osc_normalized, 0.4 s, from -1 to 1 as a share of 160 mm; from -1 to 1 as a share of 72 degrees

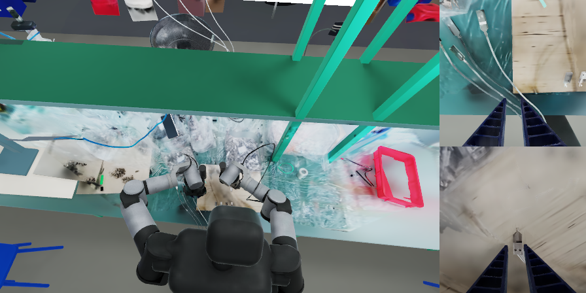R 420 -41 24, 15 -9 -98, -49 -87 1, 23. L 310 161 91, -8 -1 -100, 6 -100 0, 21. Camera 7 21 1367, 45 2 -89, 9 -100 2

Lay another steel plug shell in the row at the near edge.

[0.001, -0.003, -0.005, 0.002, 0.000, 0.000, 0.64, 0.000, 0.000, 0.000, 0.000, 0.000, 0.000, 0.58]
